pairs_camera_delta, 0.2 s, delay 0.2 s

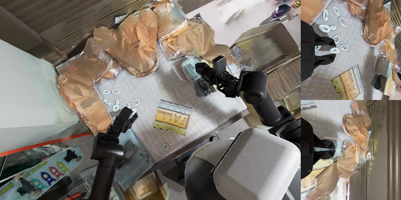R 254 -190 916, -36 -54 76, 86 -50 5, 2. L -102 71 986, 31 -37 88, 83 55 -6, 26. Camera 1021, -1 -10 -99

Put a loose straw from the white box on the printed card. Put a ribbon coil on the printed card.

R: position x=+0 y=+0 z=-1 rotation rx=+0.1 ry=-0.1 rz=+0.0 grip=-2 | L: position x=+48 y=+3 z=+3 rotation rx=+0.2 ry=+0.4 rz=+0.7 grip=-26
